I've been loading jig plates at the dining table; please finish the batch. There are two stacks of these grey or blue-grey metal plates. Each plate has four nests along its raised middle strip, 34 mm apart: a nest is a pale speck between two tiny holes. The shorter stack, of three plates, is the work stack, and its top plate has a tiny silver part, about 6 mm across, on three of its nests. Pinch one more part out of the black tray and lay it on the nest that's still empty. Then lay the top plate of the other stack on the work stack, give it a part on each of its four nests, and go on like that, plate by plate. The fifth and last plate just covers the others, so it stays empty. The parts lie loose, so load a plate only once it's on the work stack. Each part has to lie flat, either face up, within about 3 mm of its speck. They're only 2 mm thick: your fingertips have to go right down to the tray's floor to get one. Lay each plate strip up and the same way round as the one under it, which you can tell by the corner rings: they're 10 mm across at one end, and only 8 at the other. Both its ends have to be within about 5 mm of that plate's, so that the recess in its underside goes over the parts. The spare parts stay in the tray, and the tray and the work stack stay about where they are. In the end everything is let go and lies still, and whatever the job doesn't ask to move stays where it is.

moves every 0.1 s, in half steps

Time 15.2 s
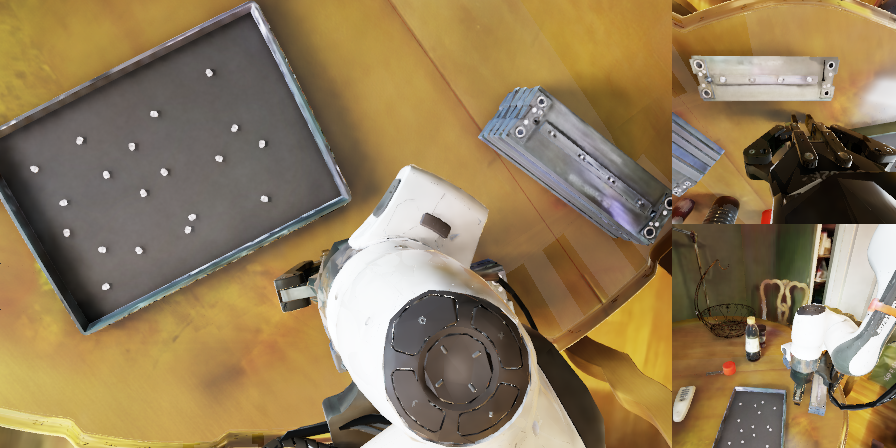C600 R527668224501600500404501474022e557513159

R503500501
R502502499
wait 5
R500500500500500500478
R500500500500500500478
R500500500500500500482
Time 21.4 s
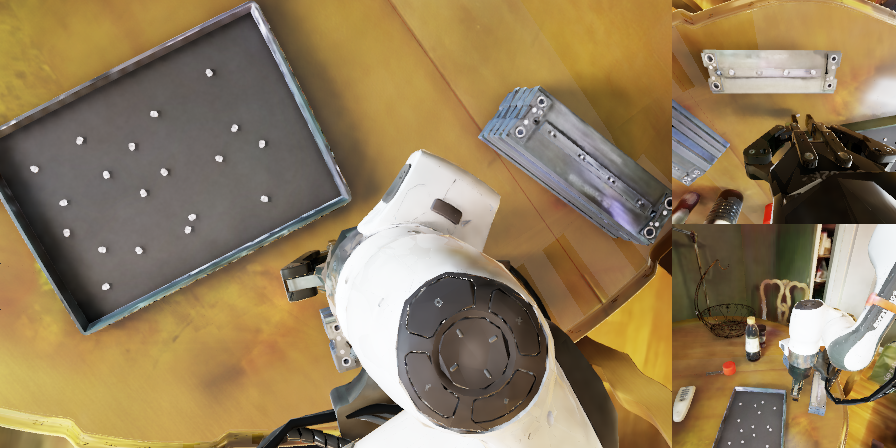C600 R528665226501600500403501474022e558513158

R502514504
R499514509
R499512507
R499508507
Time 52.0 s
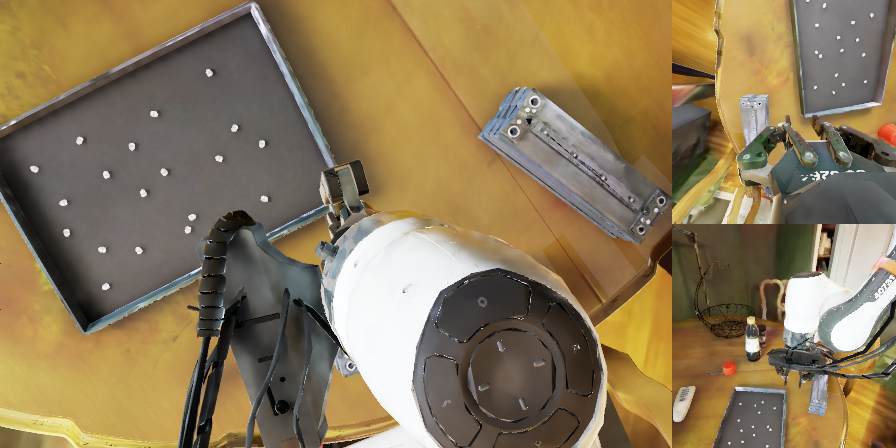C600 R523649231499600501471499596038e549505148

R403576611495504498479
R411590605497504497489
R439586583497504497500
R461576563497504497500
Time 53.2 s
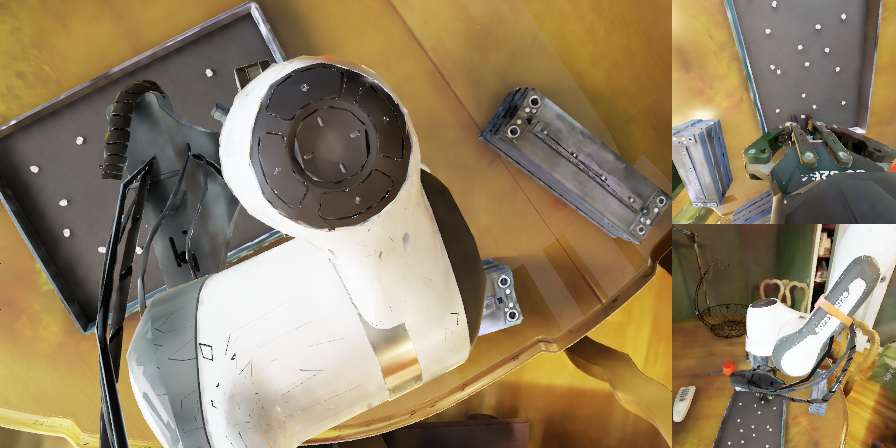C600 R510665248498600500471500596022e544522166

R490514508498504494500
R490512508
R492512507
R494512507
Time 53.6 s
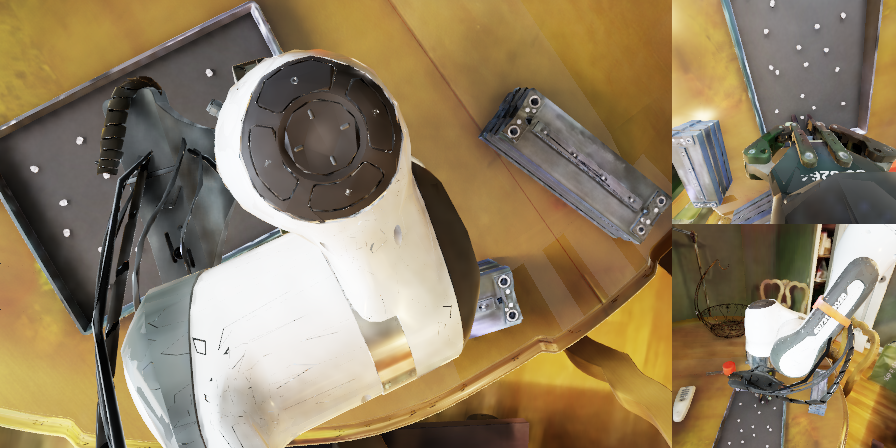C600 R510665248499600499472500596022e543523166

R493510505
R495508504
R497504503
hold
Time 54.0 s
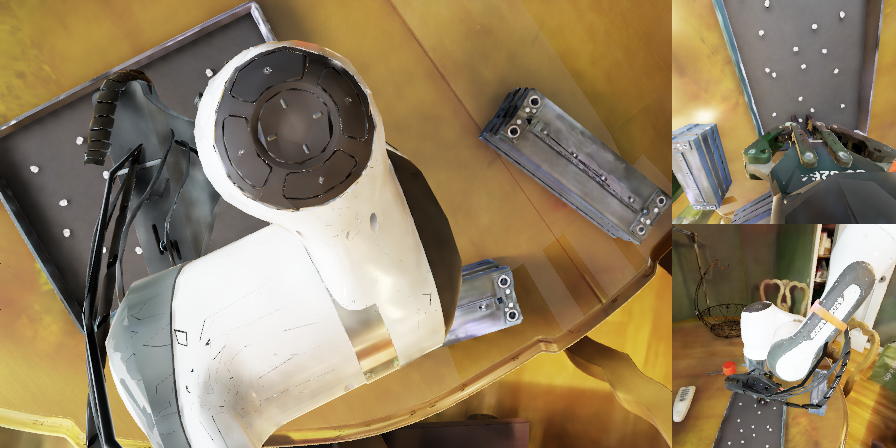C600 R509666249500600499473501596022e541524167

hold
hold
hold
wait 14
R501500497501500502478
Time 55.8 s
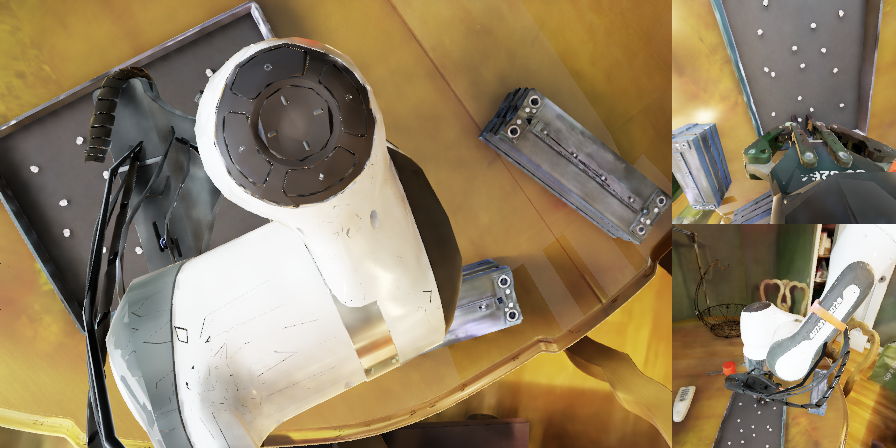C600 R509666249500600499473501596020e541525167

R501500497501500502478
R501500497501498502482
R498500496501498502493
R498500496
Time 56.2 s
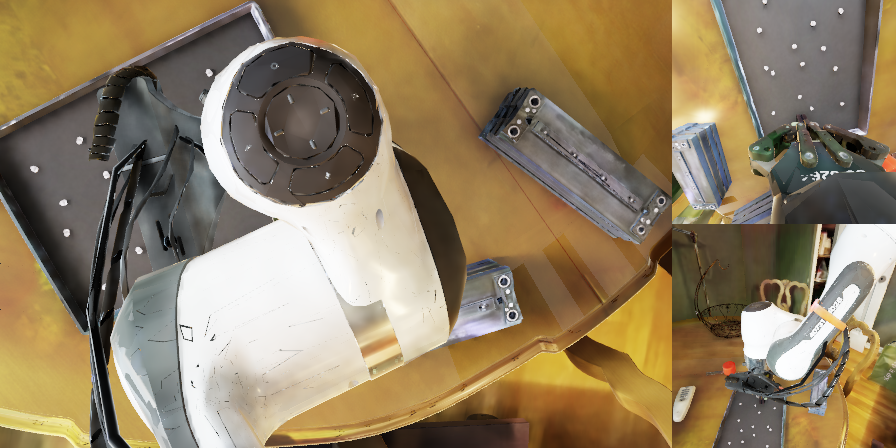C600 R509666250500600499474501596005e541525167

R498500496
R498500496
R498500496
R497500497
R497500497
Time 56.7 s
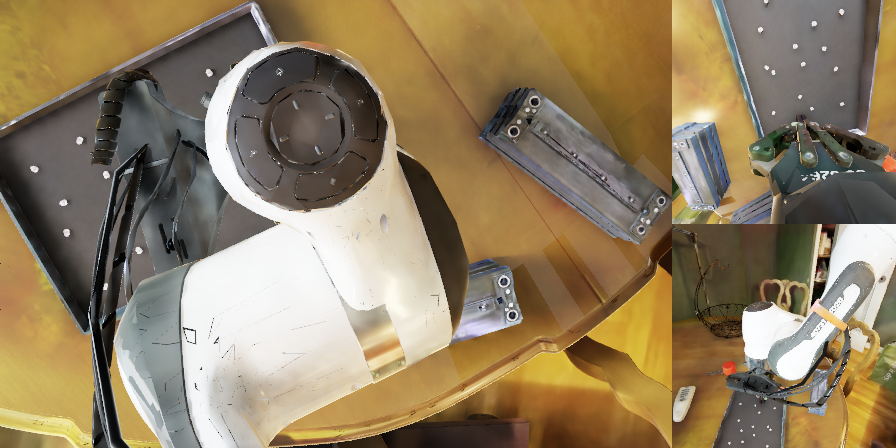C600 R509666249500600500473500596005e542524167

R497500497
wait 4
R499492498
R499484498
R500470500
R501456502
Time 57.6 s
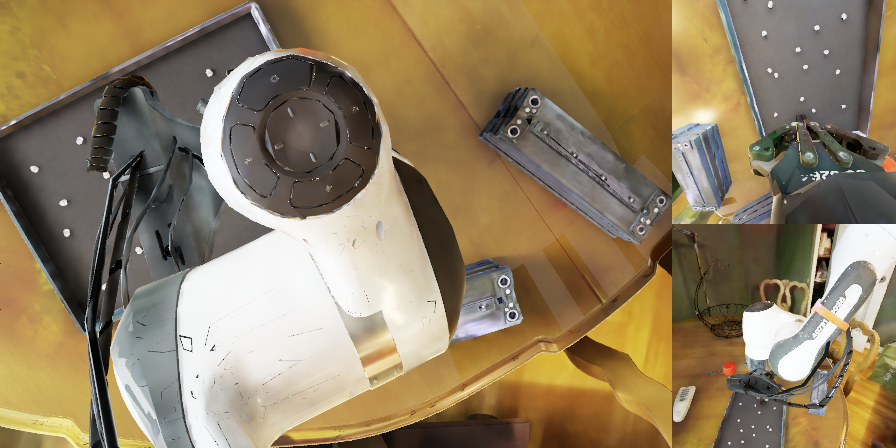C600 R509666248499600499472501596005e542523166

R518434475
R536418446
R556416414
R566418393
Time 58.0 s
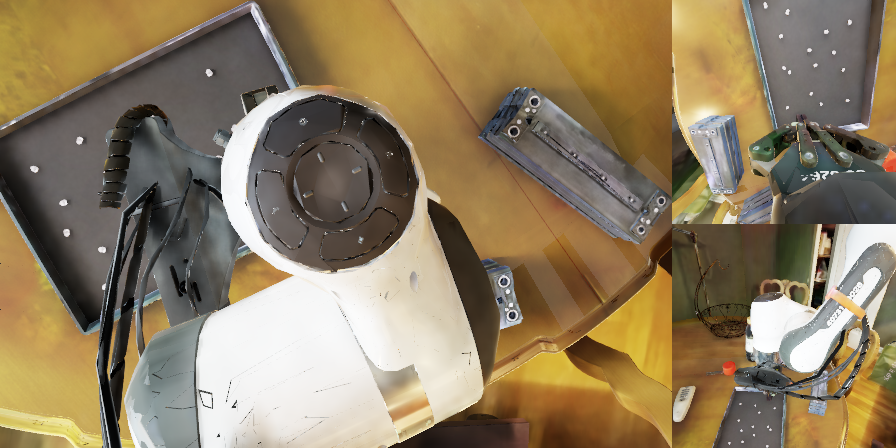C600 R513659242500600499472501596005e544516161

R571426382
R568434377
R568442377
R567446378
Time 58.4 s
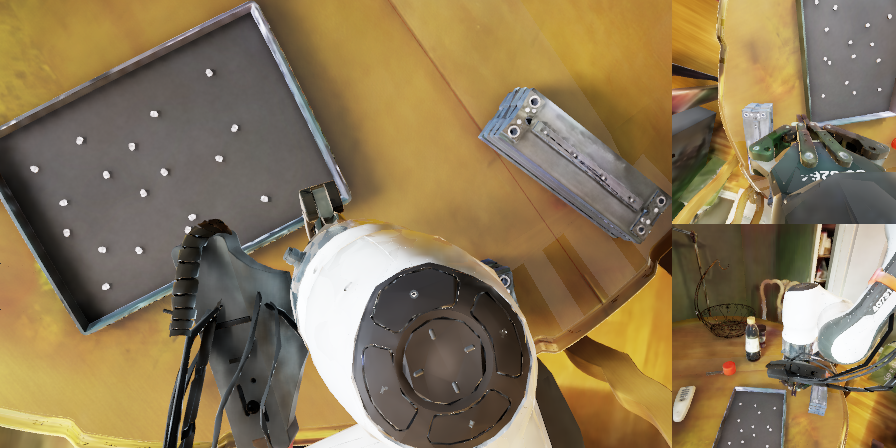C600 R523653224501600498471503596005e548505149

R566458382
R566468387
R545486425504504500496
R525498462505504502496
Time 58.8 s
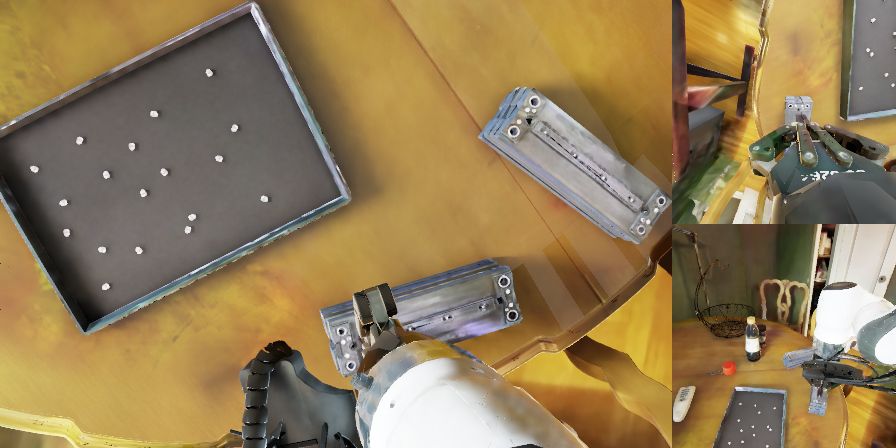C600 R531652206501600497472503596005e550498138

R509502496505502502496
R502506516505502502496
R502504525
R503504529
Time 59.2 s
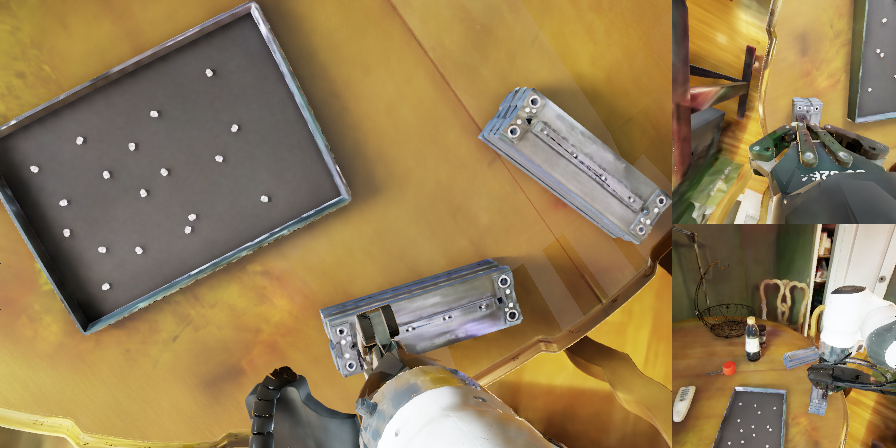C600 R532654203500600498472502596005e550498138

R503504529
R503504529
R503502529
R504498531
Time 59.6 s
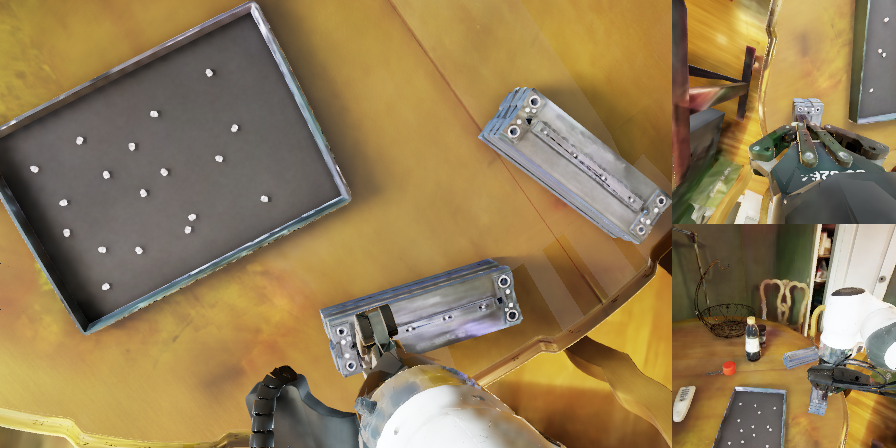C600 R532655203500600498472502596005e550498138

R504498531
R504496531
R503496529
R499498524
